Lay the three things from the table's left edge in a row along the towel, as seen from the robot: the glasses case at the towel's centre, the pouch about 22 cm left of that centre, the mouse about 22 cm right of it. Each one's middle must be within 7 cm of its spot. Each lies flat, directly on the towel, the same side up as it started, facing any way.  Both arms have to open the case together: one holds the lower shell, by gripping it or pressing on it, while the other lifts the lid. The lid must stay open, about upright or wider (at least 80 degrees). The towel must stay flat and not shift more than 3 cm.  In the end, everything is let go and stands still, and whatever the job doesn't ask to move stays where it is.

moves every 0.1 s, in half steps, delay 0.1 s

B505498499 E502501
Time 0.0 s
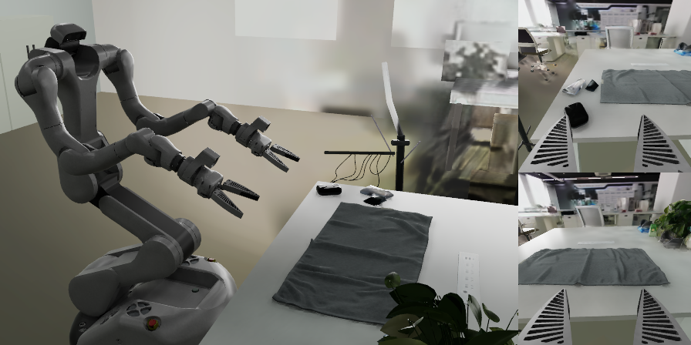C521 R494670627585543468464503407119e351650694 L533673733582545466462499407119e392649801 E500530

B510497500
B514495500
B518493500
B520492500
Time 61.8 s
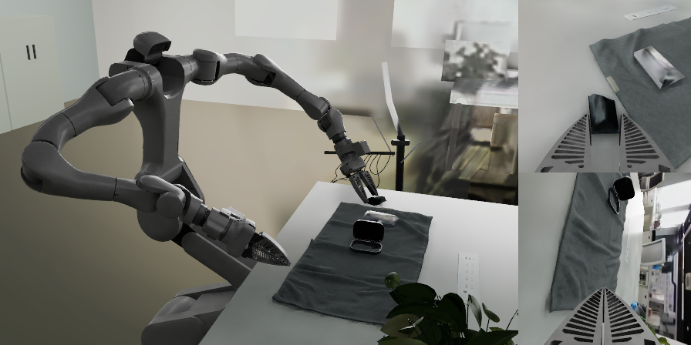C521 R520682564587548491547412495000e361622569 L606703720542577452426499433049e505581770 E500530

L500500500500500500488
L500500500500500500494
L500500500500500500494
L500478500500500500494
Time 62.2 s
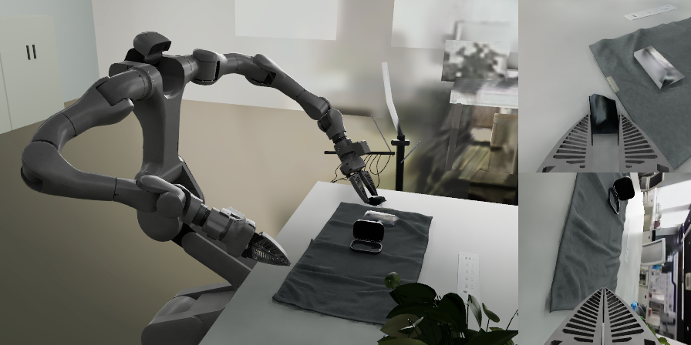C521 R520682564587548491547412495000e361622569 L606703720542577452426499433046e505580771 E500530

L500456500500500500504
L504440499
L504438499
L504462500
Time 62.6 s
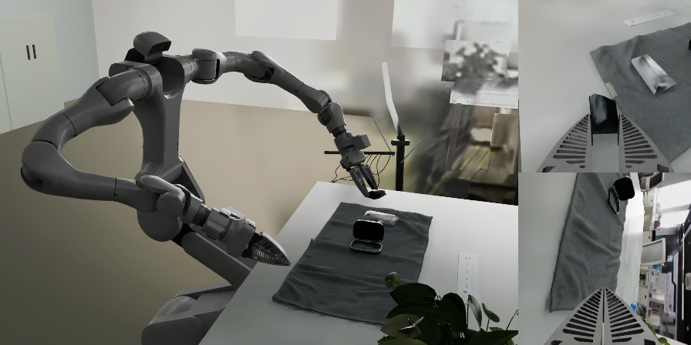C521 R520682564587548491547412495000e361622569 L606695720542577452426499433046e503577773 E500530

L503484501
hold
hold
hold
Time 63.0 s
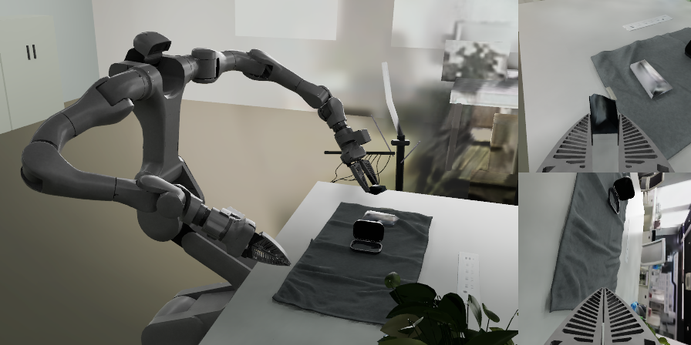C521 R520682564587548491547412495000e361622569 L606692720542577452426499433046e501575774 E500530

hold
L489500476
L476498453
L466498438500502500500
L463498435
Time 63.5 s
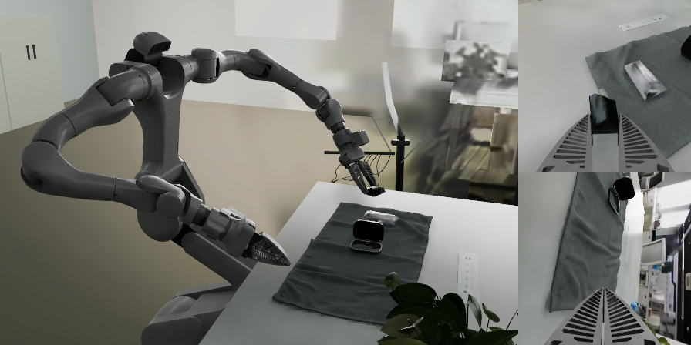C521 R520682564587548491547412495000e361622569 L603692714542577452425500433046e500575775 E500530

L463498437498502501500
L462498438
L462500438500502500500
L461500436
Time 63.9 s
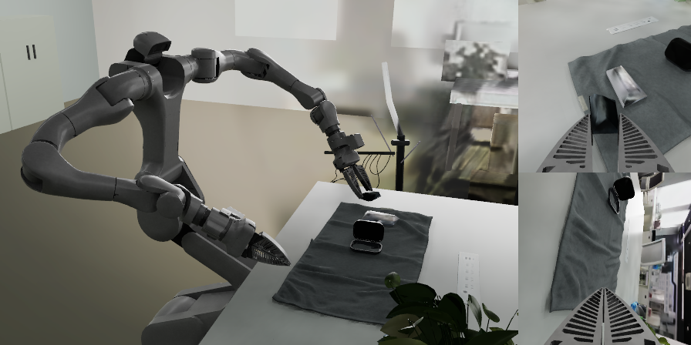C521 R520682564587548491547412495000e361622569 L596691702542577452424500434046e499575776 E500530

L461500436498502501500
L460502434498504501500
L459504436
L456504435
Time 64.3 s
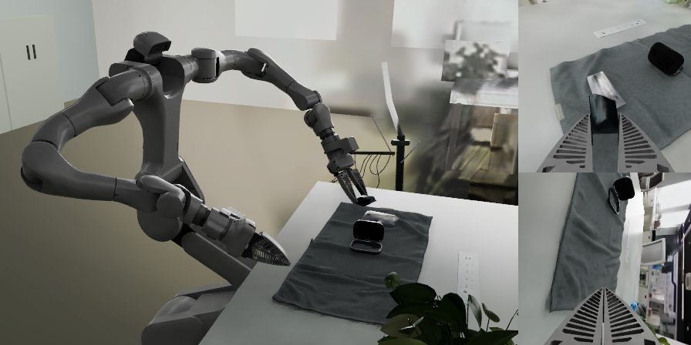C521 R520682564587548491547412495000e361622569 L589691689542576451423500436046e500575776 E500530

L456506433501502502500
L456508435
L455508436501504502500
L452508435
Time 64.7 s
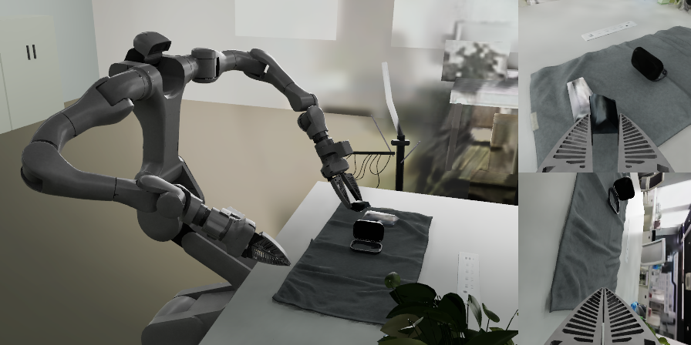C521 R520682564587548491547412495000e361622569 L582690677541576450423501436046e502575773 E500530

L455506436
L454506434499504503500
L456504433
L458504433
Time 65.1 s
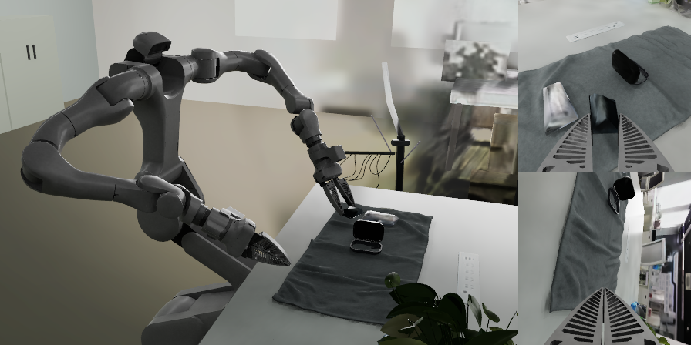C521 R520682564587548491547412495000e361622569 L574691665540577450422500438046e506576769 E500530

L459504430501504502500
L458504428
L459502432
L459504432498502501500
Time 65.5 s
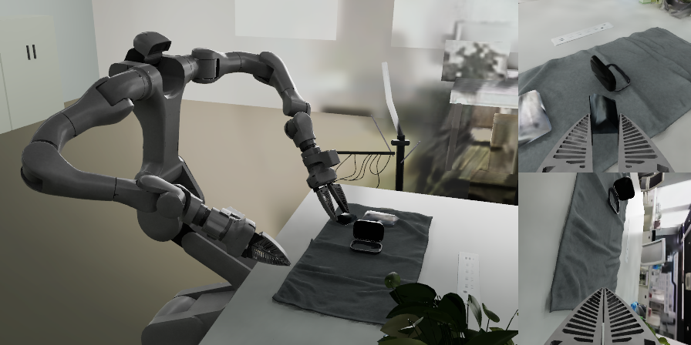C521 R520682564587548491547412495000e361622569 L567691652539577450421501439046e511577762 E500530

L463504429e524522461
L461504429499504503500
L457512431
L466510432
